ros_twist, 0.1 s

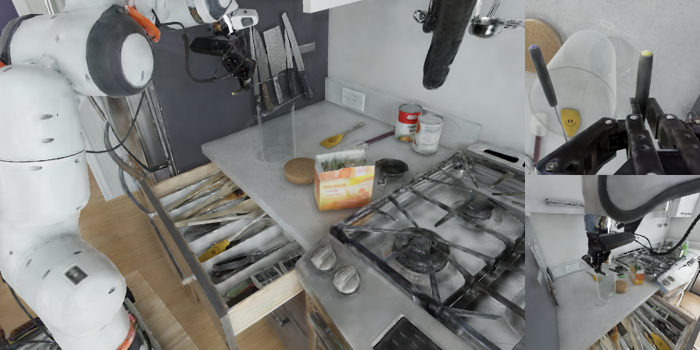R 628 309 262, 22 -2 -98, -6 100 -3, 11. Camera 48 -482 591, 50 66 -56, 75 -66 -10

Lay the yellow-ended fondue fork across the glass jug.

twist: {linear: {x: 0.025, y: -0.086, z: -0.015}, angular: {x: 0.00, y: 0.04, z: 0.12}}
gripper: {position: 0.000}
